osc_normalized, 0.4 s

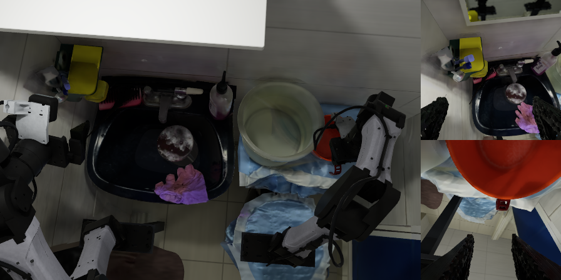R 264 -391 175, -25 -3 -97, 25 -97 -4, 43. L 238 271 492, 75 -11 -65, -14 -99 0, 94. Camera 87 -32 1139, 21 2 -98, 8 -100 0

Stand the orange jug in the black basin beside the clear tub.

[0.010, -0.046, -0.066, -0.016, 0.036, -0.031, 0.06, 0.000, 0.000, 0.000, 0.000, 0.000, 0.000, -1.00]
